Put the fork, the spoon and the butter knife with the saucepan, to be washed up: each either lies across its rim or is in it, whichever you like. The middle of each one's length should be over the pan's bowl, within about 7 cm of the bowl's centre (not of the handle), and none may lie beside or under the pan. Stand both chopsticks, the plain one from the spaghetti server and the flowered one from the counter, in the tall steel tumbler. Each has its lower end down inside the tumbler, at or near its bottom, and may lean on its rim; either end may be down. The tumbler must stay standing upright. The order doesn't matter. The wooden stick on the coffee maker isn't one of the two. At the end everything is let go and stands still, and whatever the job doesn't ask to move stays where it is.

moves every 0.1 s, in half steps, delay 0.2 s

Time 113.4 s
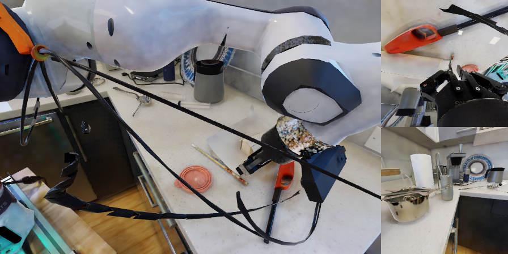C535 R529594335466586537423497436022e435521324

R502488496510502499500
R500490494508502501500
R499492496507500502500
R499496498
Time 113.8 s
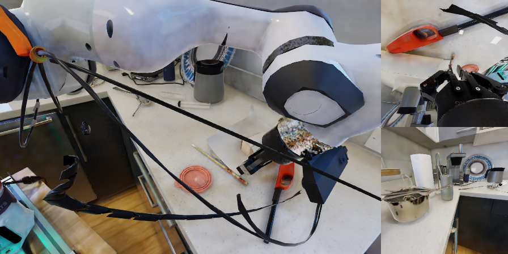C535 R529593335467586539423499436022e435521323

hold
R500504503
R500504503
hold
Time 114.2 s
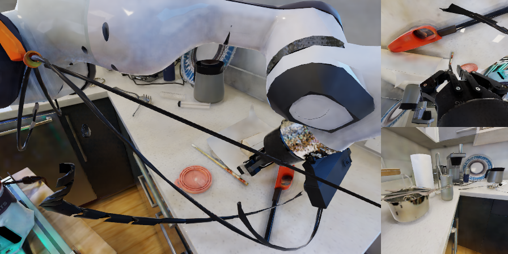C535 R529592334466584542423500436022e435522321

hold
hold
hold
hold
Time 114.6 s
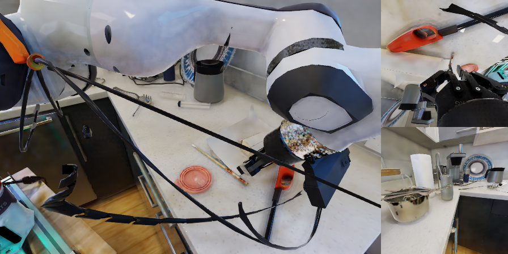C535 R529593334466584541423500436022e436523322

R499514498
R502530499
R502540499
R503546497
R506542498
R507534499
R506526500
